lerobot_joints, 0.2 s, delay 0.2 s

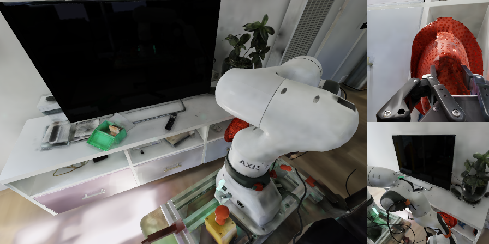R joints -74 94 -11 -67 82 95 -71, 279 -440 91, 87 38 -31, 30 9 95, 43. Camera -129 297 898, 62 -38 -68, -52 -85 0
{"j1.pos": -73.7, "j2.pos": 93.6, "j3.pos": -10.9, "j4.pos": -67.2, "j5.pos": 82.0, "j6.pos": 95.3, "j7.pos": -71.4, "grip.pos": 50}

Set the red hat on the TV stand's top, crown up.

{"j1.pos": -78.8, "j2.pos": 89.5, "j3.pos": -12.3, "j4.pos": -73.8, "j5.pos": 81.7, "j6.pos": 95.2, "j7.pos": -75.1, "grip.pos": 4}
